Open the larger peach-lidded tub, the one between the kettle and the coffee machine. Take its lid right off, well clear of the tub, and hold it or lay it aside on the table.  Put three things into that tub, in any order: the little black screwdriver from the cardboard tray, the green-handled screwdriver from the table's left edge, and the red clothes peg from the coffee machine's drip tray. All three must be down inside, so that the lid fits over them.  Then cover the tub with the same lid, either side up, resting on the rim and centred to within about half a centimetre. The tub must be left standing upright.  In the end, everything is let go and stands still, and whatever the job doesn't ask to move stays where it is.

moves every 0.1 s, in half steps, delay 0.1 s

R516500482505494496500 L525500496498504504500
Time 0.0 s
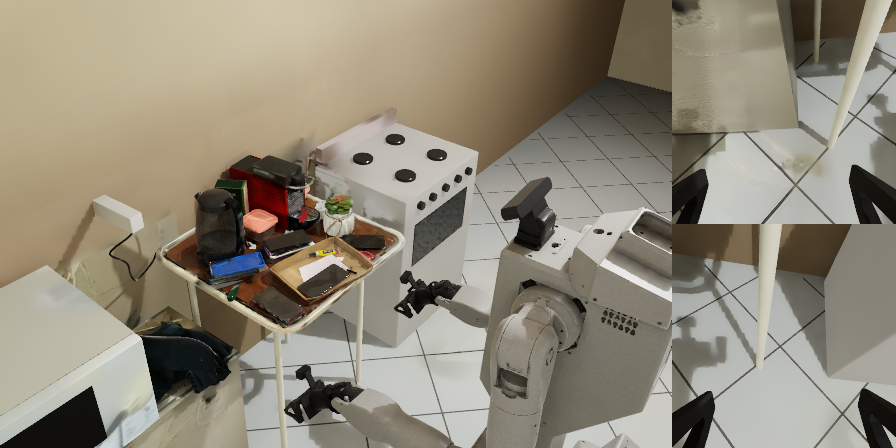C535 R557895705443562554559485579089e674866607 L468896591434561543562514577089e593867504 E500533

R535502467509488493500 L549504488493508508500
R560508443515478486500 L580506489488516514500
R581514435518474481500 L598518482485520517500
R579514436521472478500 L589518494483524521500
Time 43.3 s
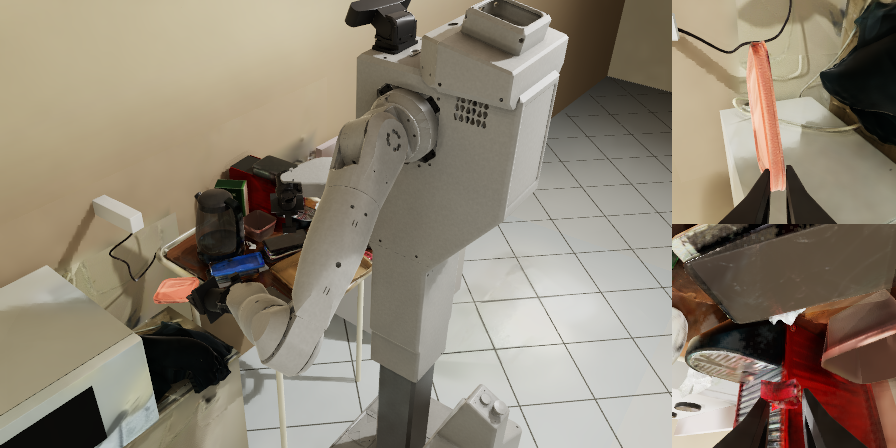C535 R458808710495586550401501488020e567750695 L402793590426541554533591477010e482720473 E488565

R403506534483488499490
R409506551487490500490
R417502558490494499490
R447500544496498499490
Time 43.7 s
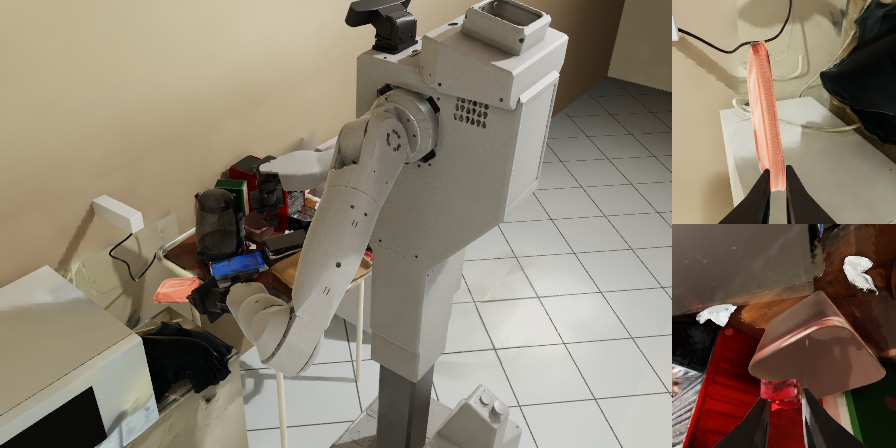C535 R441811716492592539402500480020e553747694 L402793590426541554533591477010e482720473 E488565

R468496525497498500490
R482496511
R492502506
R495502506
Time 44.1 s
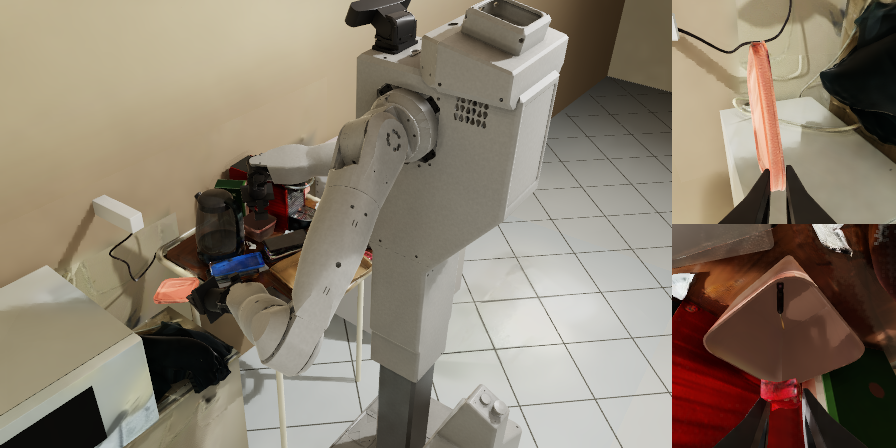C535 R434811722491593536402499479020e546744694 L402793590426541554533591477010e482720473 E488565

R495498503
R495494503
R496494502
R497494503
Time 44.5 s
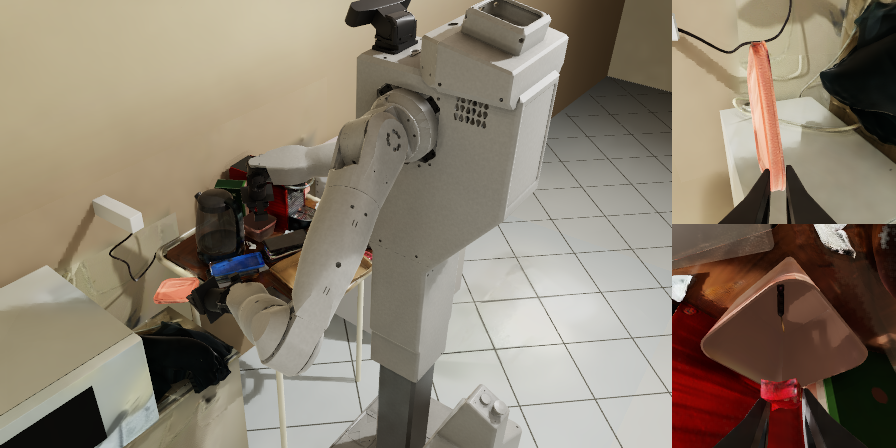C535 R434812722492593536402499479020e545744693 L402793590426541554533591477010e482720473 E488565

R499496502
R499496502
R497496500
R500496500
R500496500
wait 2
R502520504
R500540506
R505560504
R503564500
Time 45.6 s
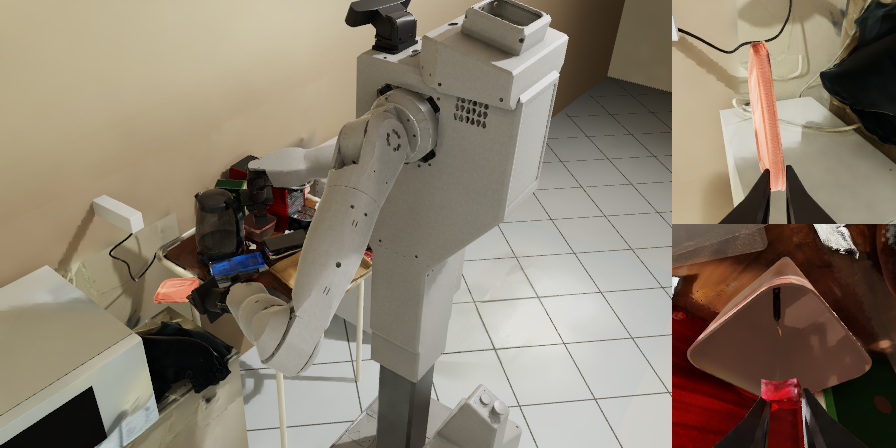C535 R433816723491593536402499479020e544744692 L402793590426541554533591477010e482720473 E488565

R503554497
R502542494
R500522497
R500510497
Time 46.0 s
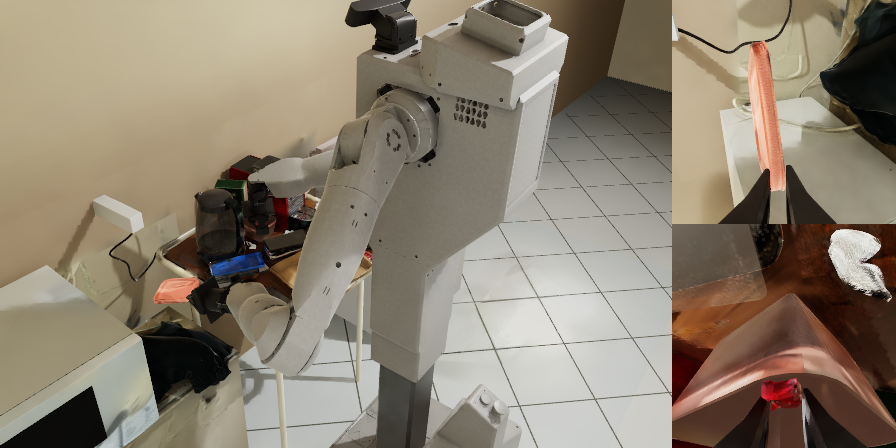C535 R434826723491593536402499478020e541745689 L402793590426541554533591477010e482720473 E488565

R500502500500500500514
R500500500500500500514
R500498500500500500512
hold
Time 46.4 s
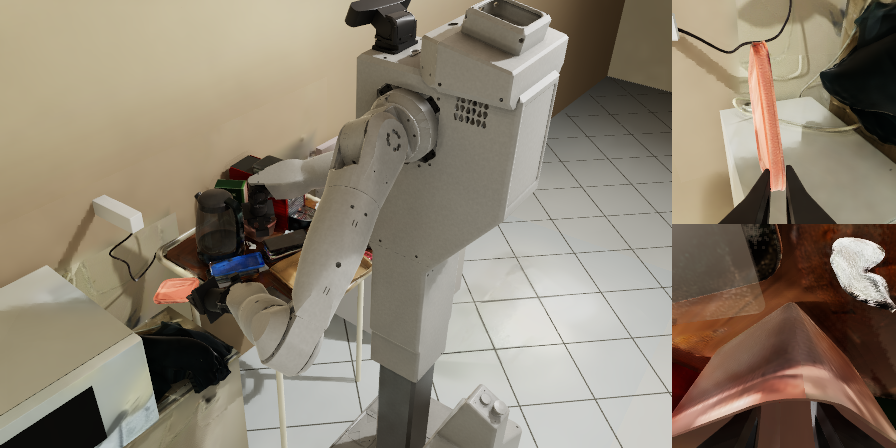C535 R434828723492593536402499478032e541745689 L402793590426541554533591477010e482720473 E488565

hold
hold
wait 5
R500472500
R501448498
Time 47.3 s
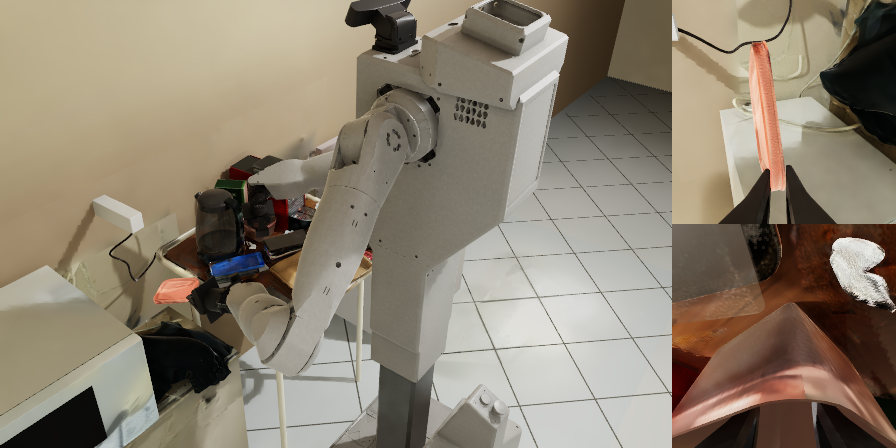C535 R433827722492593536402500478033e541745689 L402793590426541554533591477010e482720473 E488565

R502434494
R510436501497502500500
R523456488496506499500
R533474470493506499500
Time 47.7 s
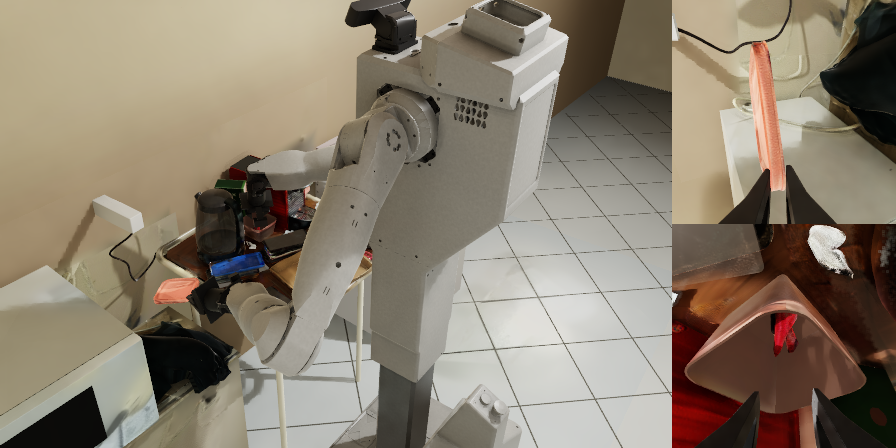C535 R433815721491593535402499479033e545745691 L402793590426541554533591477010e482720473 E488565

R550492438486508498505
R564502418481512497505
R556506409480512499500
R542506404480512499500
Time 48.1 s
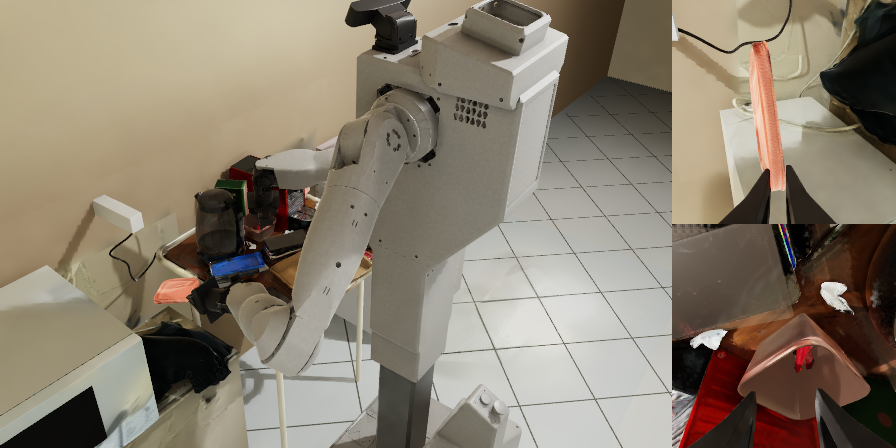C535 R442812708494596527401498485037e552749690 L402793590426541554533591477010e482720473 E488565

R513506395477514499500
R488508387477516499500
R460508377476514501500e456506453
R447508377476512501500e446500452
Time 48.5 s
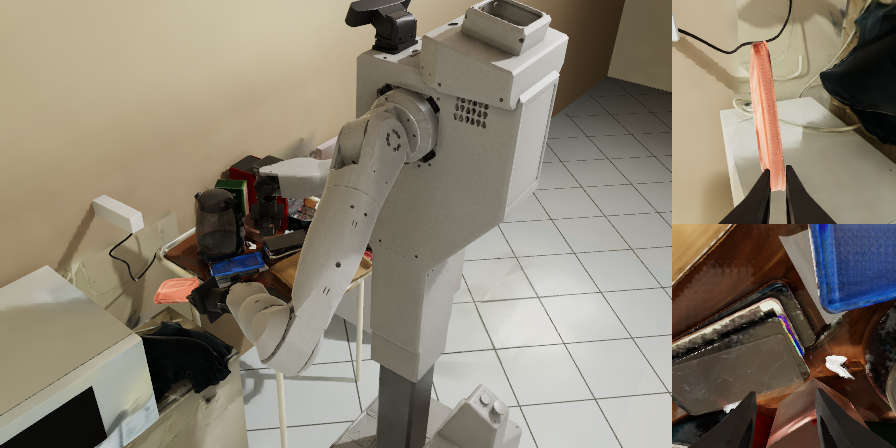C535 R444815689497599513400497497037e554753683 L402793590426541554533591477010e482720473 E488565

R445508388479512500500
R444506393479514500500
R444506387477514499500
R443508384479514500500
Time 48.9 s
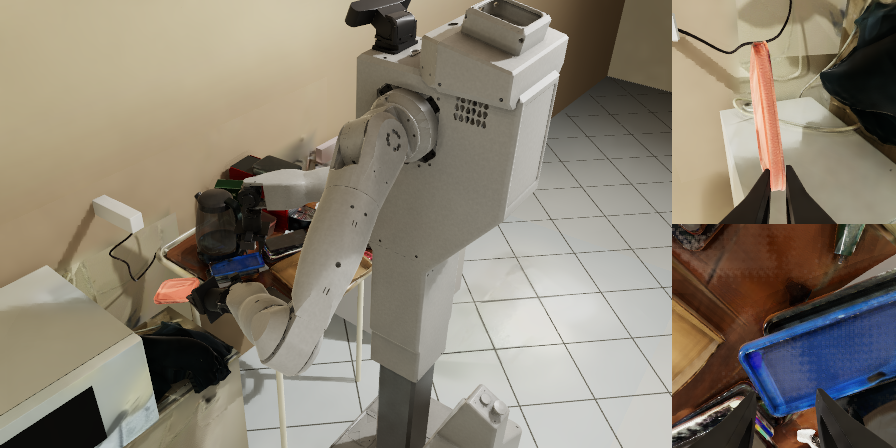C535 R433818664498600497400498508037e542754670 L402793590426541554533591477010e482720473 E488565

R448506391479512500500
R453504400480512499500e451482459
R470502433487508500500e466482482
R482498469496504499500
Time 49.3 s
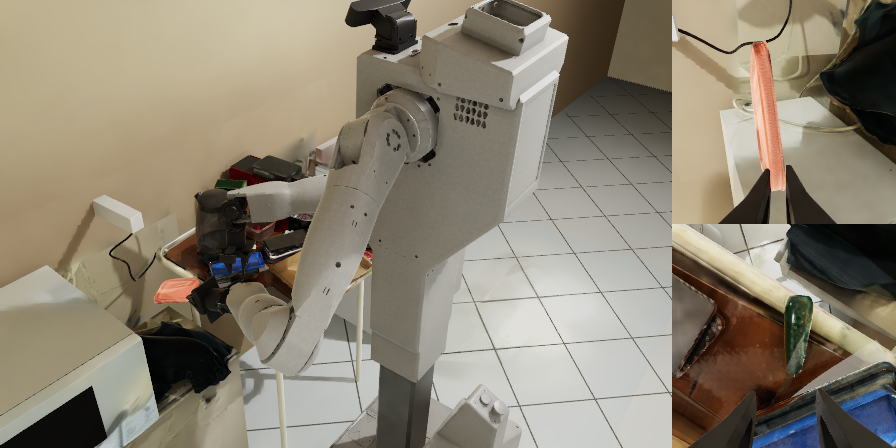C535 R425819646497599485401500515037e534753661 L402793590426541554533591477010e482720473 E488565

R488496492
R492498494497502500500
R495498493
R495496490e494490513
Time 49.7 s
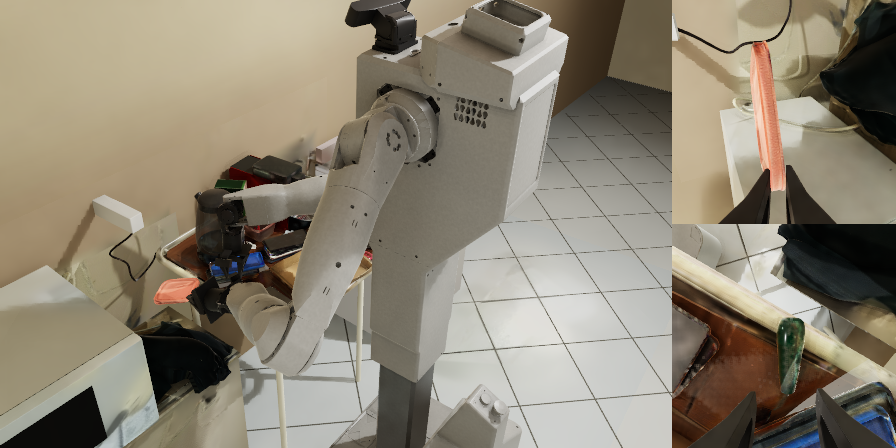C535 R423820643497599484401500516037e531752660 L402793590426541554533591477010e482720473 E488565

R498498493e494490516
R498494506
R500496513
R502498510
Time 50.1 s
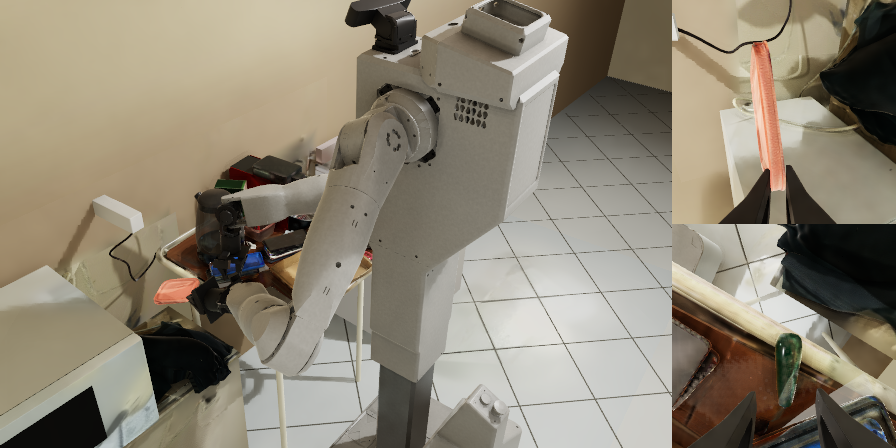C535 R422819641497598482401500515037e530751661 L402793590426541554533591477010e482720473 E488565

R500498506
hold
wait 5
R500520500498506499500
R498540499498510499500
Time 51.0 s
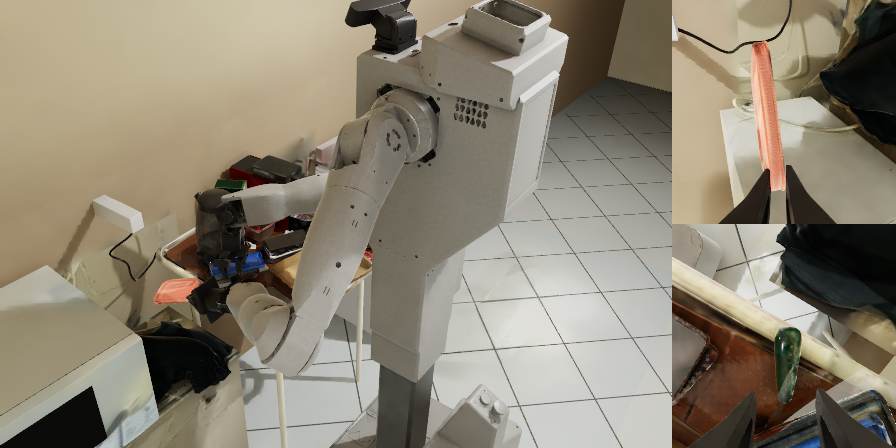C535 R422820642497598483401499517037e530751661 L402793590426541554533591477010e482720473 E488565

R503534497500508497500
R502528488498504499500
R499526486
R500528487498502499500e493492499
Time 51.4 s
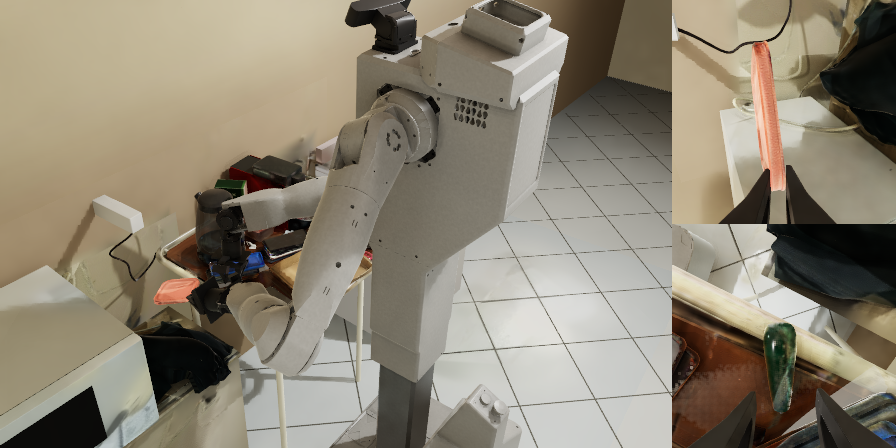C535 R421827644496599484403499523037e529750659 L402793590426541554533591477010e482720473 E488565

R502524488e493492505
R501512496
R495504503
R496506499
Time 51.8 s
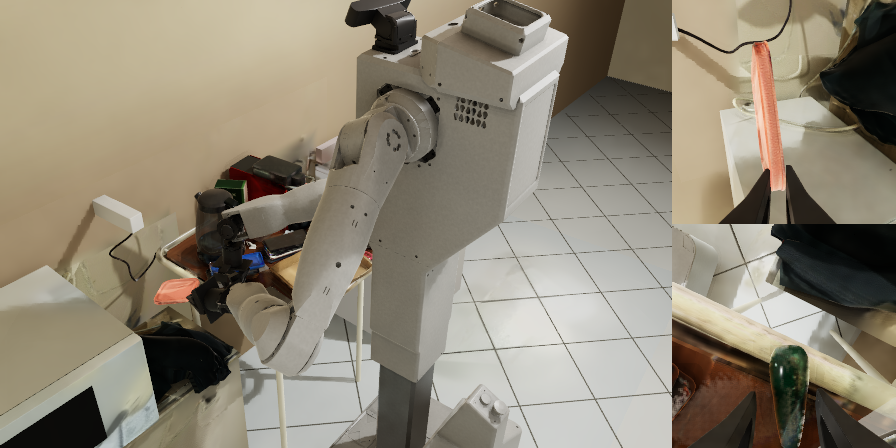C535 R422832642497598482403501523037e528750659 L402793590426541554533591477010e482720473 E488565

R500510494
R499510492
R499508489
R499504492e497492510
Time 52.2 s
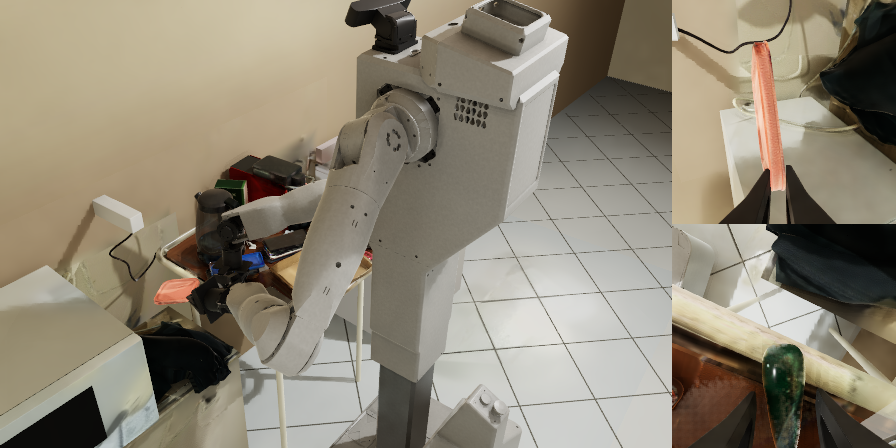C535 R422834642497599483403501524037e527749658 L402793590426541554533591477010e482720473 E488565

R499502492e498492514
R497496500502500501464
R496496507502502501463
R502498504500500500478
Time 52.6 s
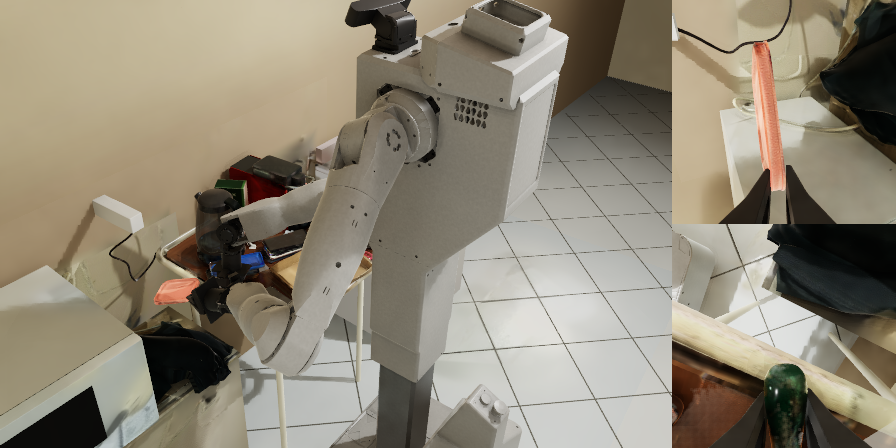C535 R421835640496598482403500523023e526749659 L402793590426541554533591477010e482720473 E488565

R502498501500500500479
R502498501500500500479
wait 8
R498496499
R498496499
hold
hold
hold
R500472500
R500446503
R501424511
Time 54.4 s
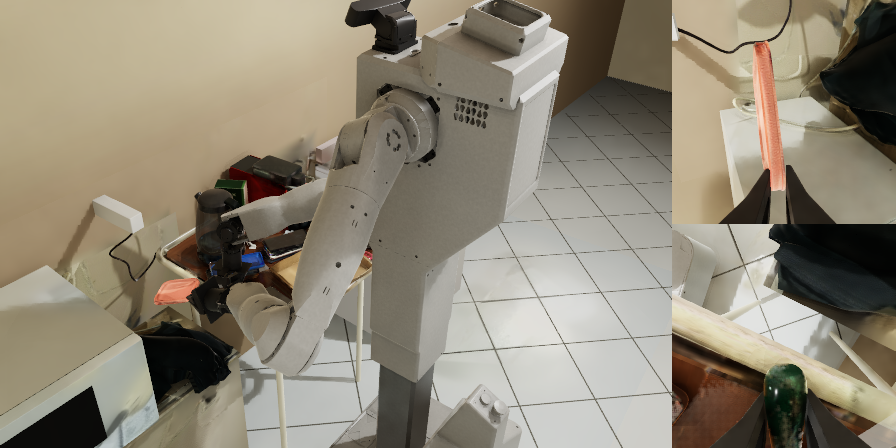C535 R422832640497598482403501523023e527749660 L402793590426541554533591477010e482720473 E488565

R503416521
R512424542
R520436557
R539452578
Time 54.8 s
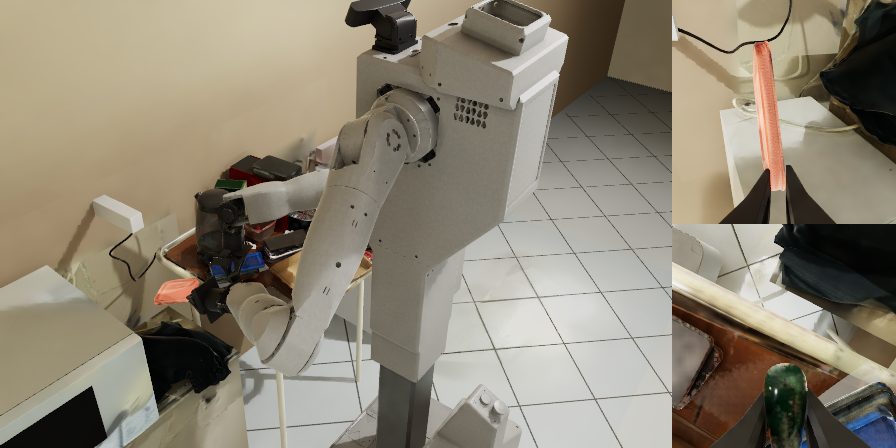C535 R423817643496598482403501522023e532749669 L402793590426541554533591477010e482720473 E488565

R553462592e558492586
R561464604500500500490e566488592
R565464612503498500490
R562462613
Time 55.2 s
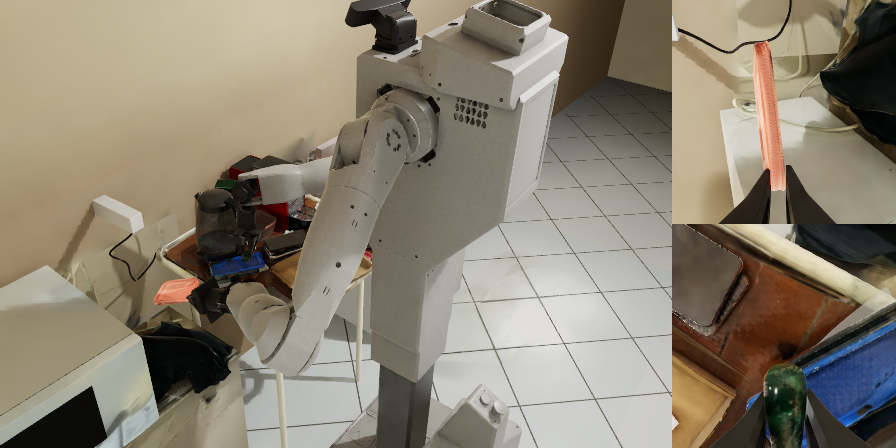C535 R434810660497598482403501522023e542749683 L402793590426541554533591477010e482720473 E488565

R560462606
R549472607500496500490
R535482611e534464565
R510498616501496498490e506460555
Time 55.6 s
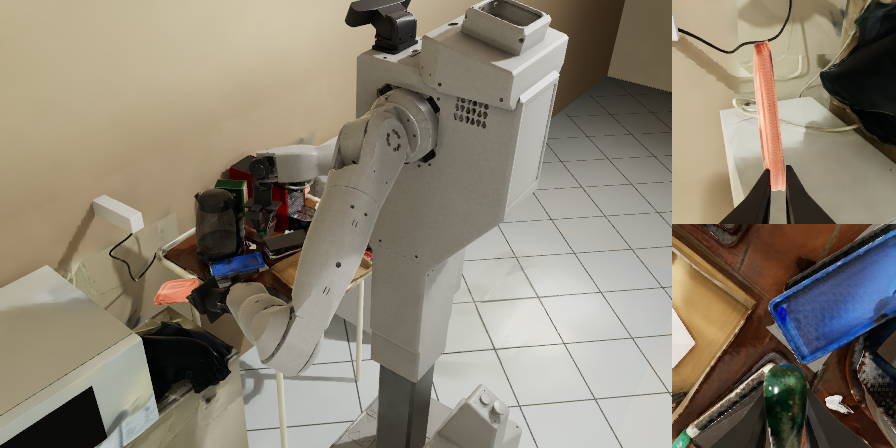C535 R443804681496598482402500520023e552746696 L402793590426541554533591477010e482720473 E488565

R486500625503496500490
R462506622503496503490
R451512608500494503490
R451518589
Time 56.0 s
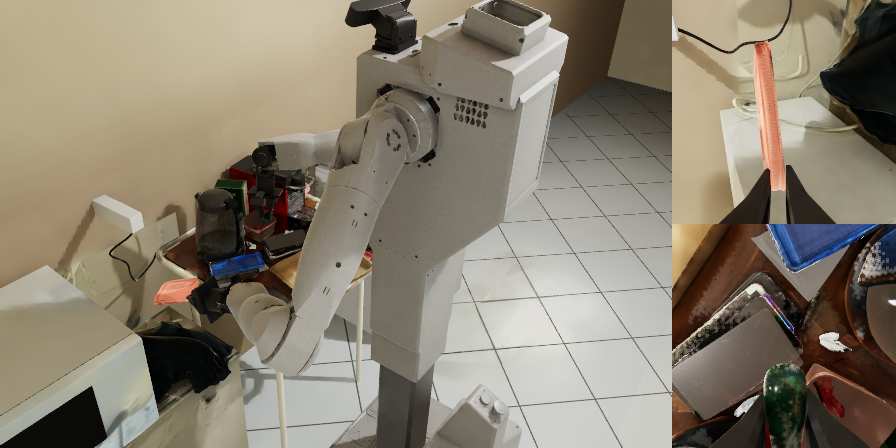C535 R442808705498598483401501517023e550739703 L402793590426541554533591477009e482720473 E488565

R454516573500496500490
R464524548
R471532531
R484550510
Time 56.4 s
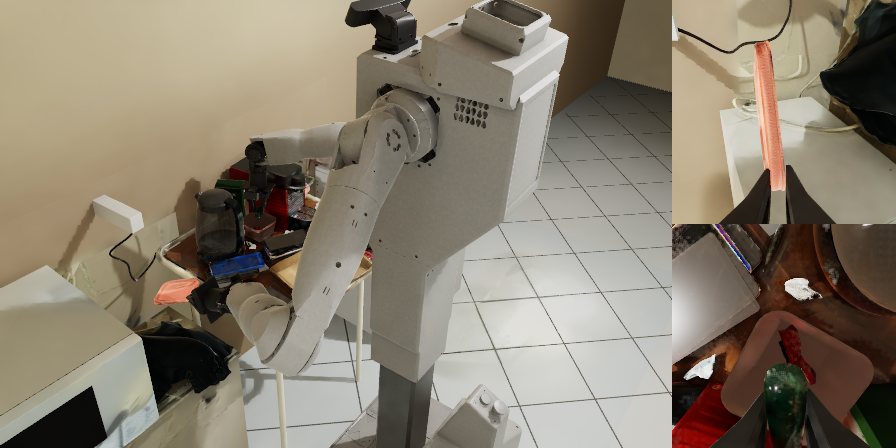C535 R434813720497598483401500515023e538734701 L402793590426541554533591477009e482720473 E488565

R494566498
R499560492
R498544490
R495522493
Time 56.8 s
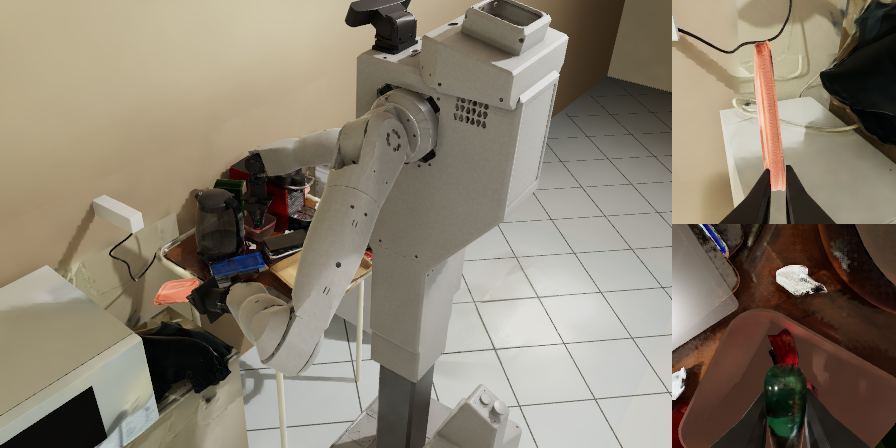C535 R434825721498598483401500515023e531734696 L402793590426541554533591477009e482720473 E488565

R494506495
R491494498499498502515
R493492499499498502515
R494492498500498500513
